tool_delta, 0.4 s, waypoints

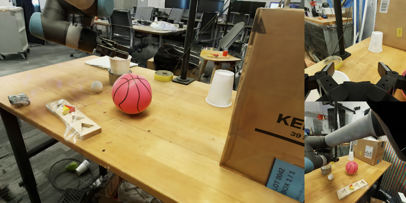R -83 176 733, 95 28 13, 14 -1 -99, 85. Camera 312, 3 44 90, 100 -6 0

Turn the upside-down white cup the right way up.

R550592673479497507501
